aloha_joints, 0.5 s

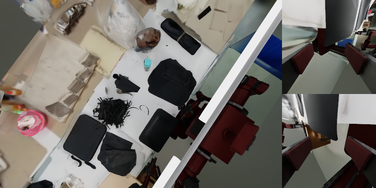R joints 71 -94 -109 -110 44 80 12, 76 33 60, -2 82 -58, 1 -58 -82, 64. L joints -26 -44 50 -106 -113 86 25, 67 571 58, 2 -78 -62, 2 -62 78, 62. Camera 551 125 1290, 2 -4 -100, -82 -57 0
[-0.447, -0.762, 0.864, -1.850, -1.965, 1.494, 0.445, 0.67, 1.246, -1.642, -1.902, -1.921, 0.763, 1.392, 0.205, 0.69]

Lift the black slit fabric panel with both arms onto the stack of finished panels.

[-0.469, -0.794, 0.971, -1.909, -1.896, 1.406, 0.426, 0.67, 1.253, -1.671, -1.945, -1.805, 0.737, 1.296, 0.161, 0.69]
